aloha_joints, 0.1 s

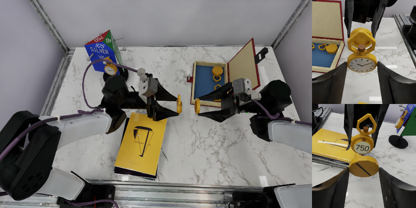R joints 9 89 32 62 -80 -6, 275 -88 194, 0 100 2, 98 -1 19, 51. L joints -27 93 40 52 63 1, 274 -3 193, 1 -100 0, -100 -1 1, 52. Camera -3 24 704, 48 7 -87, 5 -100 -5
[-0.476, 1.632, 0.699, 0.908, 1.094, 0.018, 0.59, 0.158, 1.549, 0.556, 1.077, -1.393, -0.111, 0.58]

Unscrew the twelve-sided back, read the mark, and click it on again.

[-0.476, 1.632, 0.699, 0.908, 1.094, 0.018, 0.44, 0.155, 1.543, 0.550, 1.091, -1.397, -0.100, 0.44]
